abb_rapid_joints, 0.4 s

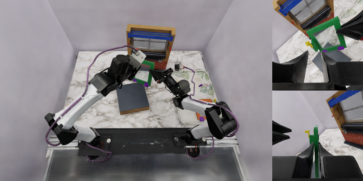R joints 27 81 33 67 -14 38, 346 -61 285, 72 62 31, 68 -51 -53, 10. L joints -47 78 89 -35 -17 12, 314 59 351, 81 -44 -39, -56 -77 -31, 35. Camera -167 47 949, 50 -1 -87, -2 -100 0
T_ROB_R: MoveAbsJ [26.7,81.1,33.0,67.1,-13.6,38.5], vmax, fine, tool0;
T_ROB_R: g_MoveTo 9.8;
T_ROB_L: MoveAbsJ [-46.8,77.8,88.8,-34.8,-16.6,12.1], vmax, fine, tool0;
T_ROB_L: g_MoveTo 34.8;

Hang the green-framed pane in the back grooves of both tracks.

T_ROB_R: MoveAbsJ [26.7,79.3,33.7,71.7,-13.7,41.2], vmax, fine, tool0;
T_ROB_R: g_MoveTo 0.0;
T_ROB_L: MoveAbsJ [-38.7,81.6,90.8,-40.7,-6.5,1.0], vmax, fine, tool0;
T_ROB_L: g_MoveTo 33.9;
